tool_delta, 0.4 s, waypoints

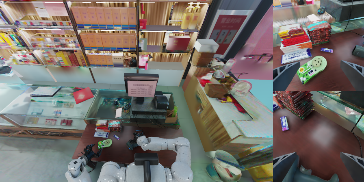R -23 1177 440, -37 78 50, 81 0 59, 83. L -361 1075 318, 31 59 75, 93 -1 -38, 90. Camera 1290, 0 72 70, 100 0 0

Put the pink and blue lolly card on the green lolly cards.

R406599431476508529501
